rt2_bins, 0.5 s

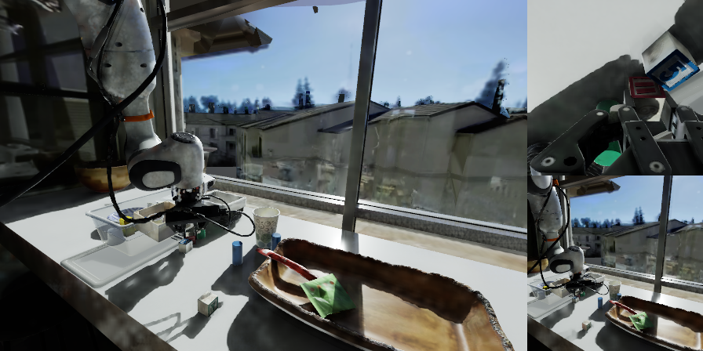R 561 132 29, 23 26 -94, -75 66 0, 30. Camera 89 -414 389, 84 49 -22, 51 -86 2

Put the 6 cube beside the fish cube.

0 125 125 154 128 128 120 255
